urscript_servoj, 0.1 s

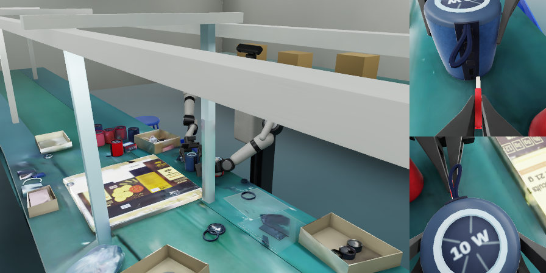R joints -32 59 -72 -114 30 14 -10, 345 -42 58, 27 67 -69, 93 -37 0, 76. L joints -23 44 -56 -82 17 -25 -56, 345 40 29, -17 -88 -45, -98 18 0, 6. Camera 1289 1517 859, -52 -78 -34, -83 55 0
servoj([-0.5535, 1.0337, -1.2523, -1.9946, 0.5280, 0.2419, -0.1823]) # right
rq_move(40) # right
servoj([-0.3969, 0.7729, -0.9762, -1.4232, 0.2967, -0.4286, -0.9724]) # left
rq_move(237) # left

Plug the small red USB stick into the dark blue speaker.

servoj([-0.5450, 1.0358, -1.2615, -1.9823, 0.5249, 0.2575, -0.1771]) # right
rq_move(79) # right
servoj([-0.4009, 0.7724, -0.9786, -1.4291, 0.2920, -0.4237, -0.9658]) # left
rq_move(255) # left
